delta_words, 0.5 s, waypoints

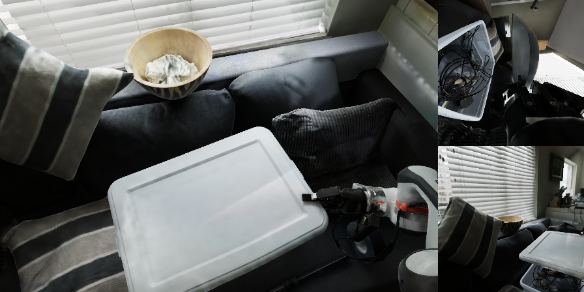R 254 816 321, -100 0 4, 1 -100 7, 20. Camera 1179, 0 85 53, 100 0 0

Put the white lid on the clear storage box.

R right 3 down 92 away 29 tipaway 7 ccw 2 tipright 9 close 20
